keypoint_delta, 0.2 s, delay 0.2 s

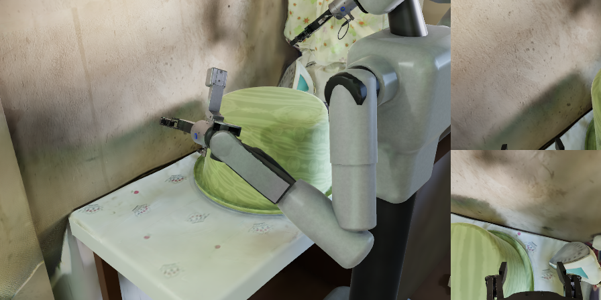R 219 414 1488, -68 69 26, 46 12 88, 70. L -138 526 1135, -48 22 85, 84 40 38, 70. Camera 765, -1 47 88, 100 3 0

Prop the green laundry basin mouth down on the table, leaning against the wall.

R506515505508504471498516474 L515514500498511495518468518
